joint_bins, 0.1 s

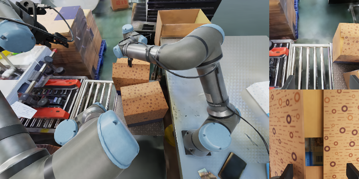R joints -46 -132 -71 -69 90 -41, 622 73 396, 0 0 -100, 100 -8 0, 86. L joints -46 -53 -110 -85 71 41, 372 404 760, 50 0 -87, -1 -100 -1, 87. Camera -106 -8 1102, 54 5 -84, 3 -100 -4

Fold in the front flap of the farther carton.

127 122 130 132 128 127 250 128 128 128 128 128 128 254
